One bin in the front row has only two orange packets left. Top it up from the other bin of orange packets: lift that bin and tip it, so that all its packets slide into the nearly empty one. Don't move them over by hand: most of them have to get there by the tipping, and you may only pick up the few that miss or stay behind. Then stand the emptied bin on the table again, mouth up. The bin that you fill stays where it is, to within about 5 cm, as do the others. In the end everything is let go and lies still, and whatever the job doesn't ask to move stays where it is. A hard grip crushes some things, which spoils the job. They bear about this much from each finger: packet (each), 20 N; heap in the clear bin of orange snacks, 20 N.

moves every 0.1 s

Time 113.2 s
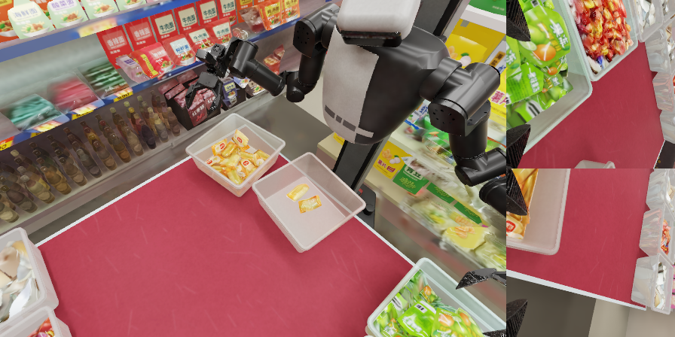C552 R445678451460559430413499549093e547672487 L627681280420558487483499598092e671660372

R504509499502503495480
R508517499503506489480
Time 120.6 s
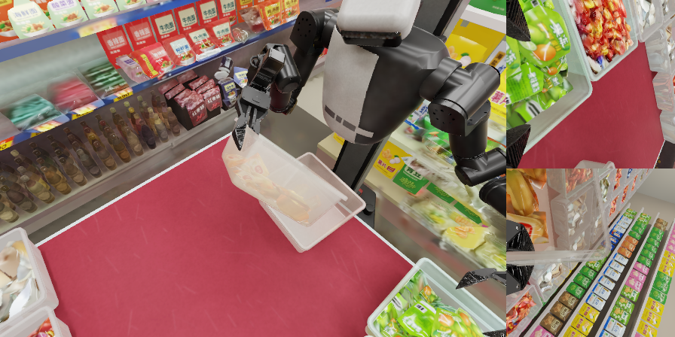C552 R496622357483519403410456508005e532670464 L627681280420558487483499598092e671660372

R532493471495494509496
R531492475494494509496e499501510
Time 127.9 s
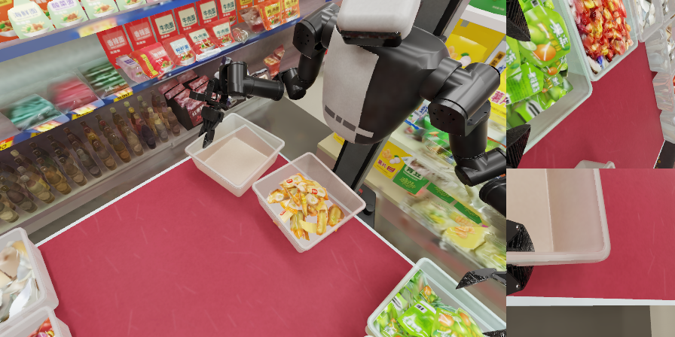C552 R448714442469575441424518563005e546671490 L627681280420558487483499598092e671660372

R502503503
R501503503
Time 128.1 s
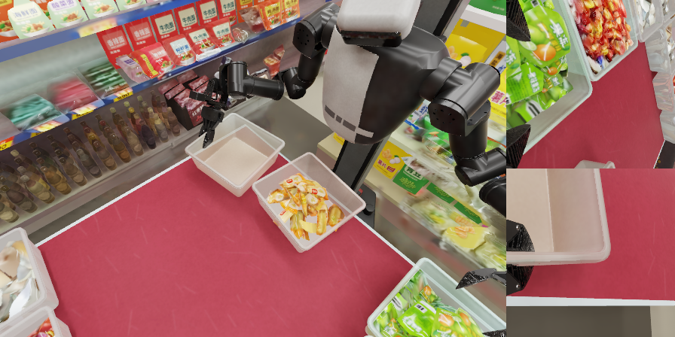C552 R448713442469575441424518563005e546670491 L627681280420558487483499598092e671660372

R501503503
R501503502
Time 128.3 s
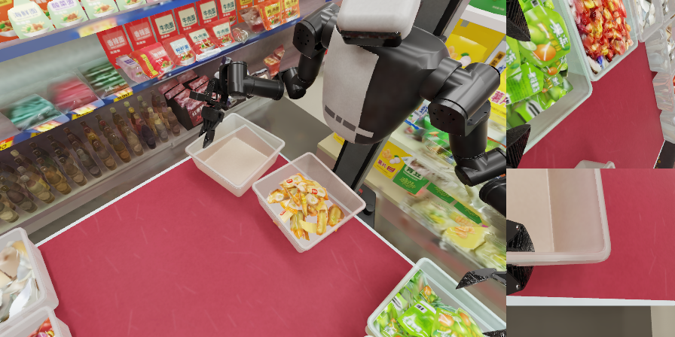C552 R448714442469575441424518563005e546670491 L627681280420558487483499598092e671660372

R500503502
R500502501
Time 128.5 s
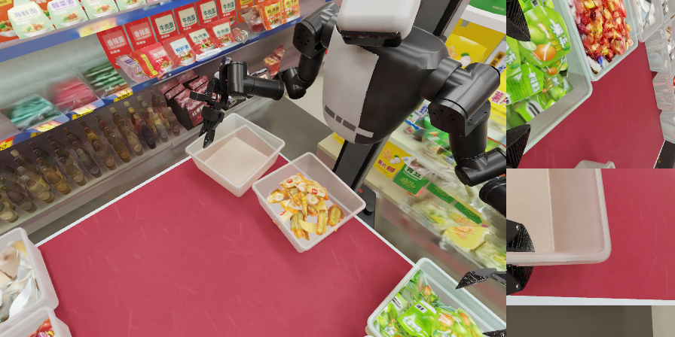C552 R448714442469575442424518563005e546670491 L627681280420558487483499598092e671660372

hold
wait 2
R500500500500500500540
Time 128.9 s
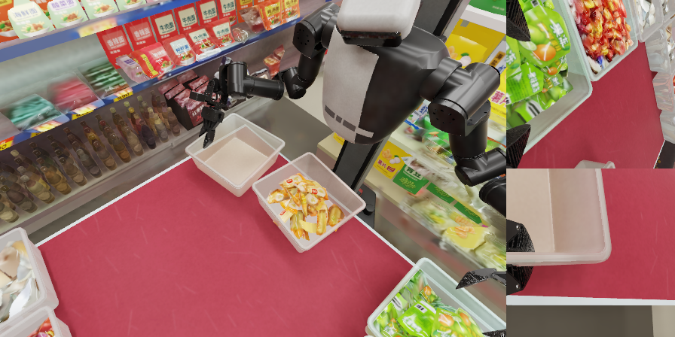C552 R448714443469576442424517563008e546670491 L627681280420558487483499598092e671660372

R500500500500501500540
R501499499499500500535
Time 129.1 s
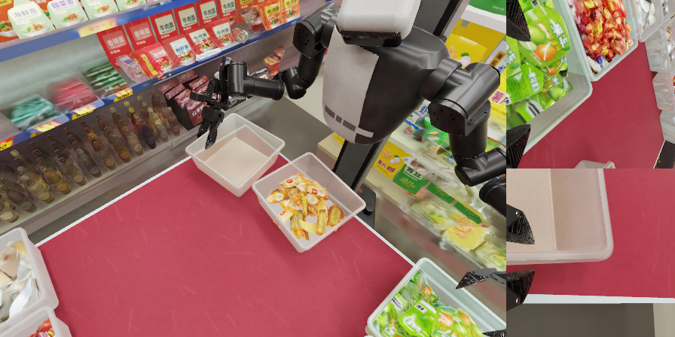C552 R448715443469576443425517563035e546670491 L627681280420558487483499598092e671660372

R500498498499500500516
R500498499499500500505
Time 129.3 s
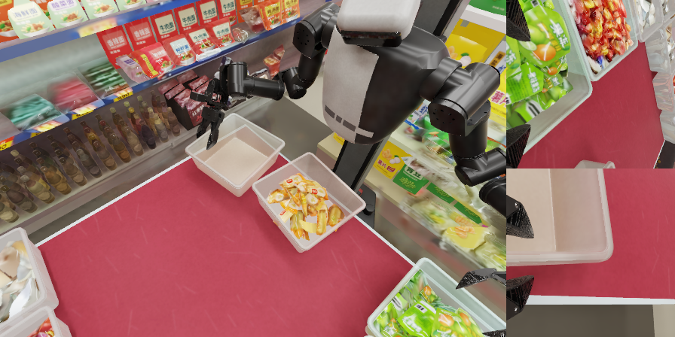C552 R448715443469576442425517563044e546670491 L627681280420558487483499598092e671660372

hold
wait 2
R500490503
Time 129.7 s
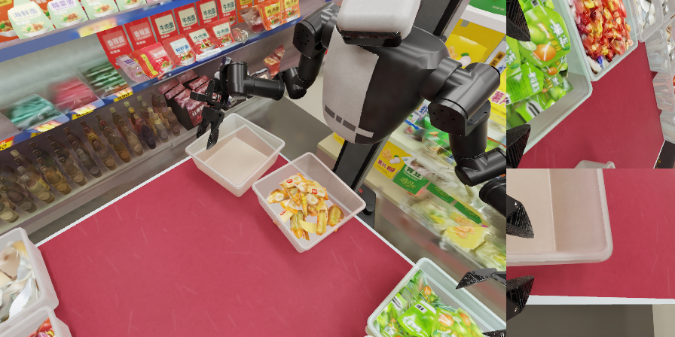C552 R448714443469575442425518563045e546670491 L627681280420558487483499598092e671660372

R501481506
R500470512
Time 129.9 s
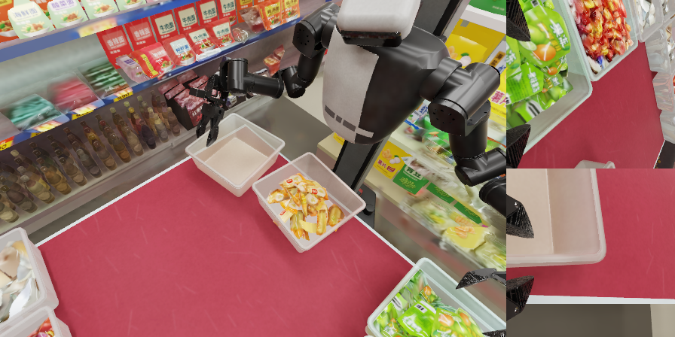C552 R449709444469575441425519563045e545670493 L627681280420558487483499598092e671660372

R502464515
R501460516
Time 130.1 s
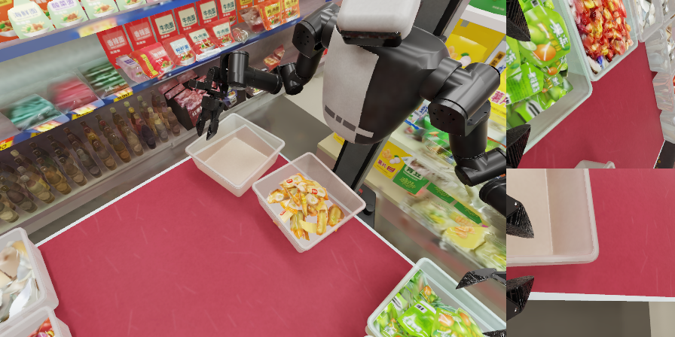C552 R449701446470575441425519563045e543668497 L627681280420558487483499598092e671660372

R501460516
R500466514
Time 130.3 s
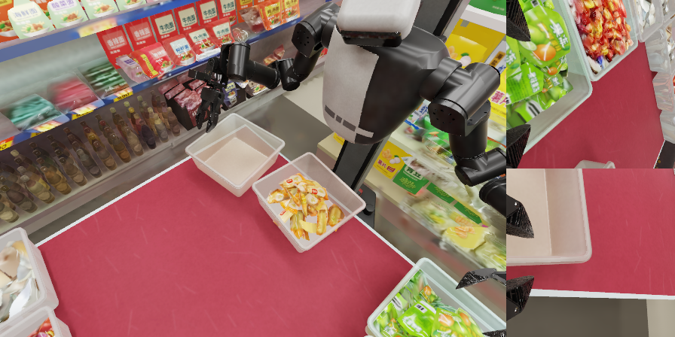C552 R450695449470575441425519563045e541666500 L627681280420558487483499598092e671660372

R500470513
R500484508
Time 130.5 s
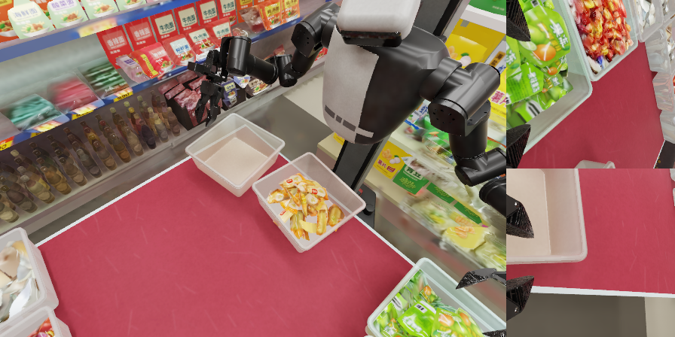C552 R450688451469575442425518563045e538664504 L627681280420558487483499598092e671660372

R499495504
R501502501
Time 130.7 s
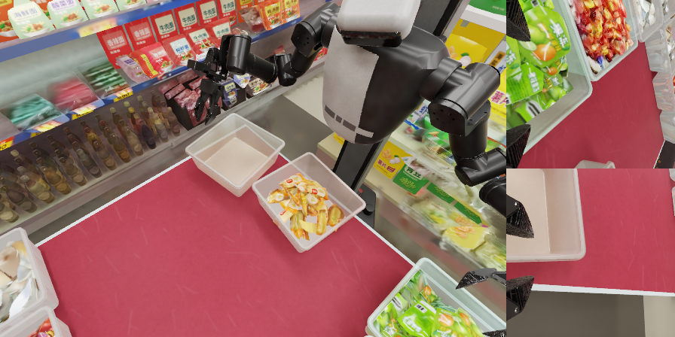C552 R449688452469575442424517563045e537664504 L627681280420558487483499598092e671660372

hold
hold
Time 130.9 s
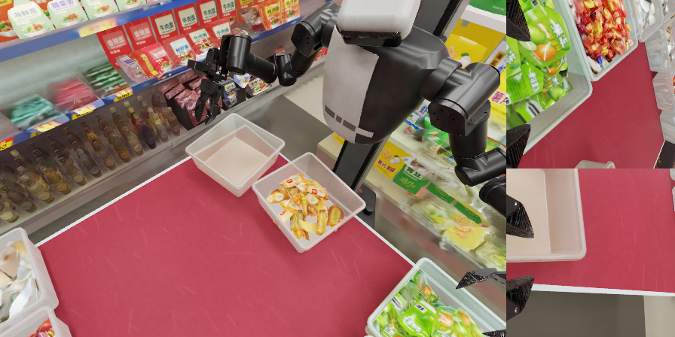C552 R449688452469575442424518563045e537664504 L627681280420558487483499598092e671660372

hold
hold
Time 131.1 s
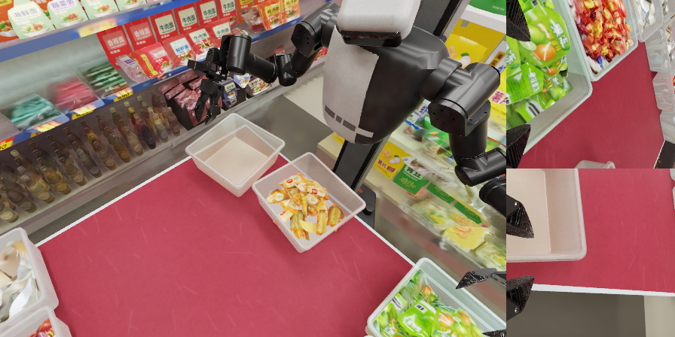C552 R450688452469575442424518563045e538664504 L627681280420558487483499598092e671660372

hold
hold
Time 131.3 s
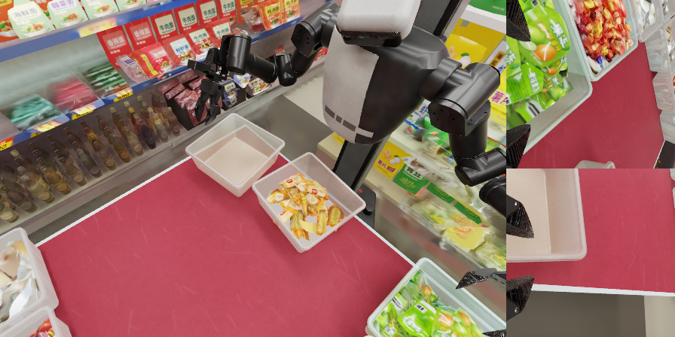C552 R450688452469575442425518563045e538664504 L627681280420558487483499598092e671660372

hold
hold
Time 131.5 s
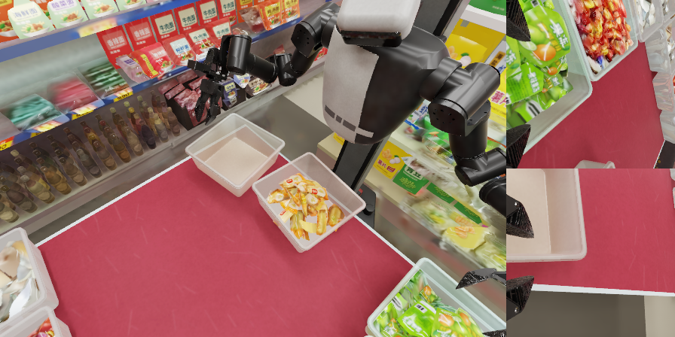C552 R450688452469575442425518563045e538664504 L627681280420558487483499598092e671660372

hold
hold
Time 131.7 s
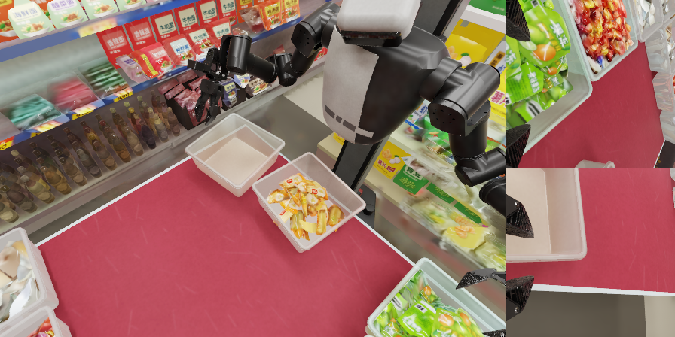C552 R450688452469575442425518563045e538664504 L627681280420558487483499598092e671660372

done
